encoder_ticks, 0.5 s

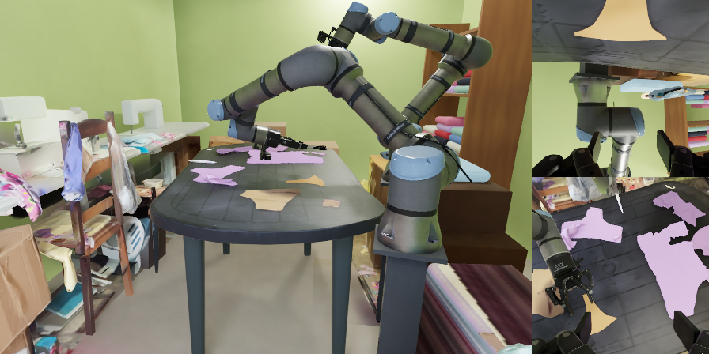R joints -71 -53 -112 -77 82 16, 370 -355 426, 48 2 -88, 3 -100 -1, 88. L joints -112 -140 -61 -137 41 -18, 401 -217 149, -85 -47 -25, 49 -87 -1, 64. Camera 71 1158 387, 33 -91 -26, -94 -34 0
1240,1448,770,1168,2985,2226,88,773,458,1355,493,2517,1843,64

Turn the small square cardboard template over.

1240,1448,770,1168,2985,2226,88,765,553,1308,606,2544,1639,64
